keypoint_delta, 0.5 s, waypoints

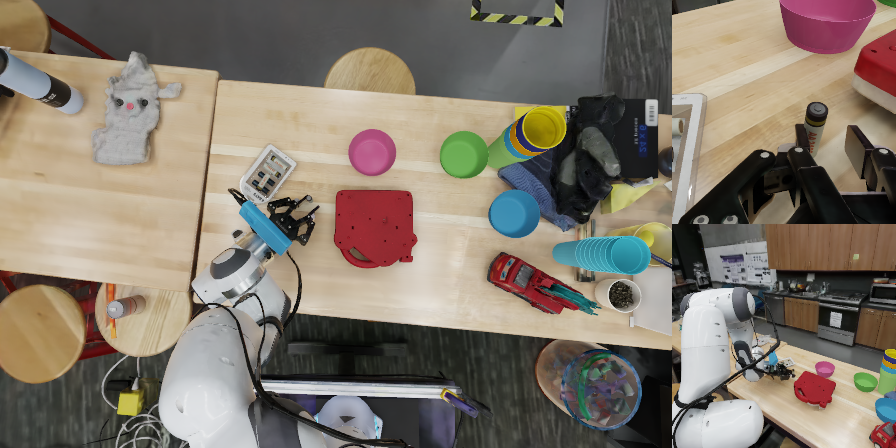R -92 938 110, 64 43 63, 71 -2 -71, 34. Camera 963, -3 100 6, 100 3 0

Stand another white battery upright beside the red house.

R467471474501503497495504504
